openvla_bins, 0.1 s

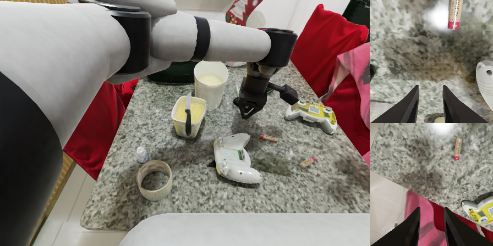R 407 4 346, -1 71 70, -47 -62 63, 27. L 185 -30 555, -2 70 72, -29 68 -67, 27. Base. Camera 440, 0 -70 -72

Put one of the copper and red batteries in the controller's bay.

135 132 123 128 130 129 80 137 132 122 128 130 130 78 128 128 128
